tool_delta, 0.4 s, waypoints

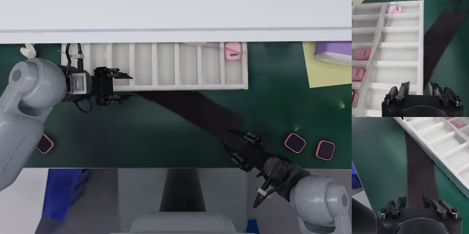R 120 910 -100, -48 82 30, 51 0 86, 37. L -138 899 36, 51 86 3, 5 1 -100, 43. Camera 967, -2 100 -5, 100 2 0

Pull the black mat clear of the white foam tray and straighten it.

R505492510502499498499 L506499511497499503499
